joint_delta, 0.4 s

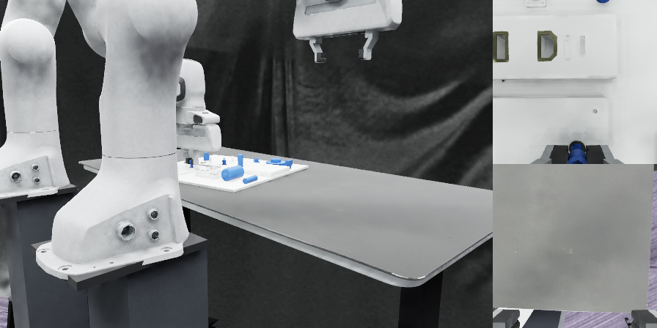R joints -9 -32 -12 -155 -8 123 29, 335 -386 300, 0 0 -100, 0 -100 0, 78. L joints -11 18 -2 -153 7 172 16, 392 149 36, 1 1 -100, 17 -99 -1, 12. Camera -312 -802 235, 69 70 -18, 72 -70 0

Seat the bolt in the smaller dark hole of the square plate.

L486499513487504530489488
